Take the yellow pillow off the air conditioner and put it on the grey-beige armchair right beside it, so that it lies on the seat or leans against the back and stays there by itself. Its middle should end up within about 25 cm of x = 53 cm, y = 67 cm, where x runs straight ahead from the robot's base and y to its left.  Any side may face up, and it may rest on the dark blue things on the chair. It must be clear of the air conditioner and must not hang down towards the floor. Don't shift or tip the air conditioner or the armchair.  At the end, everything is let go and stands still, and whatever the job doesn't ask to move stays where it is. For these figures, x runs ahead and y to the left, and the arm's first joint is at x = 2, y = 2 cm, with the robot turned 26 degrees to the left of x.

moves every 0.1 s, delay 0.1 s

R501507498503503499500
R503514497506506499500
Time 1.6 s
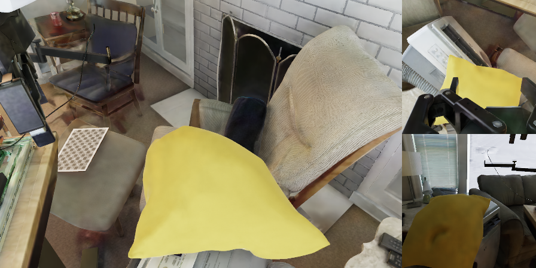C543 R446571326503600504454498589084e325491332

R506527494512512497500
R508536493516516496500
R509542491519519496500
R510544491520520496500
R510544491520521496500
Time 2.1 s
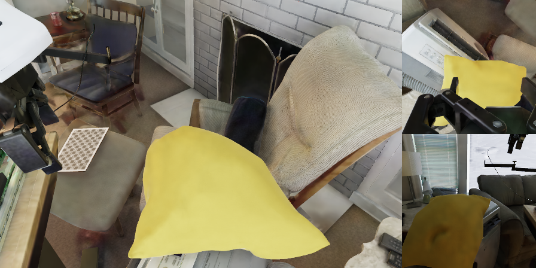C543 R449584323510597523472481594084e328490329

R511544490519520496500
R511544489519520496500
R511544489519519496500
R512544489519519496500
R512544490519518496500
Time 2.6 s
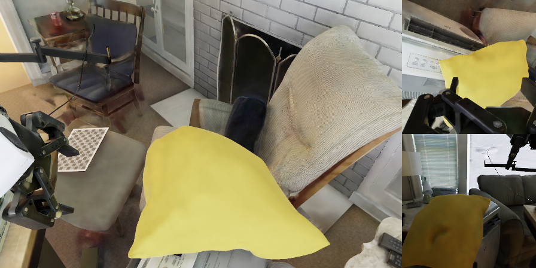C543 R452599320524587543495457590084e336487323

R512545489518518496500
R512546488517518496500
R511546486517518497500
R511546486517518497500
R511545484516518497500
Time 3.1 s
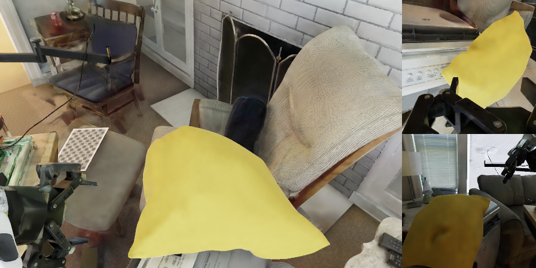C543 R455614318538574555512437577084e347488311

R512540483515517497500
R511528486511512497500
R512522489511511496500
R514517491510510495500e500527462
R514516492510510495500e497529463
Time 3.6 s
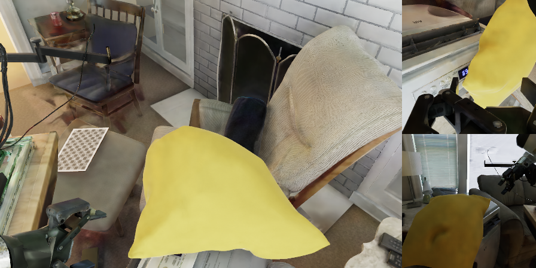C543 R456627314548565559523426563084e355494295

R513514493509509495500
R512510494507508495500
R511508495506507495500
R511507495505506496500
R510508495505506496500
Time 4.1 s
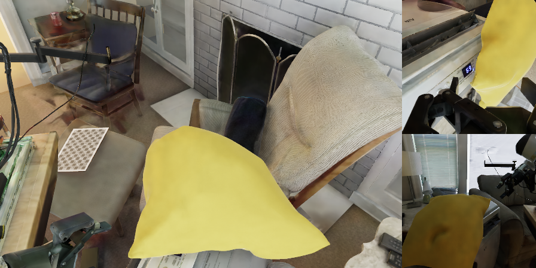C543 R458632312554559559527421554084e354502286

R510509495505505496500
R510509495505505496500
R509507496504504497500
R508504496502503497500
R507502497501502498500
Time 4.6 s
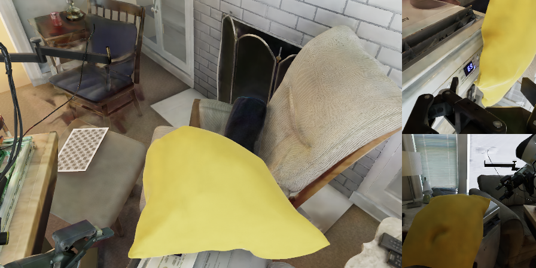C543 R459635312558555560528417549084e352506282

R506501497
R505501497
R505502497
R504502497
R503501498
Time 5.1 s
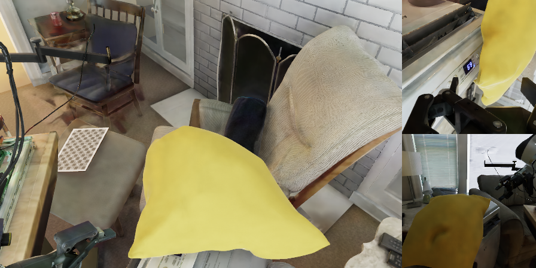C543 R460635311559555560527417549084e352508281

R502500499
hold
hold
hold
hold
